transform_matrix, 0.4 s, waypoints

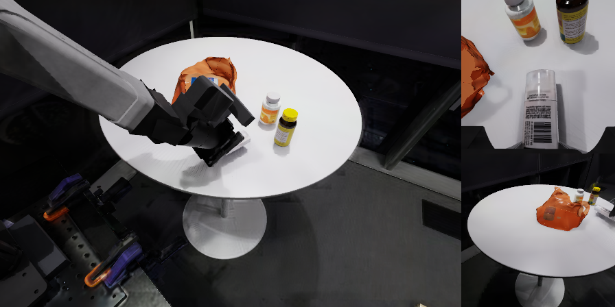R 429 -116 40, 72 1 -70, -24 -93 -26, 42. Camera 133 -361 472, 55 36 -75, 60 -80 5
matrix: 0.655 -0.243 0.716 0.429 -0.358 -0.934 0.011 -0.116 0.665 -0.263 -0.698 0.040; gripper: 0.042

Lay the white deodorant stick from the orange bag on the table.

matrix: 0.651 -0.239 0.720 0.430 -0.355 -0.935 0.011 -0.118 0.671 -0.263 -0.693 0.024; gripper: 0.000
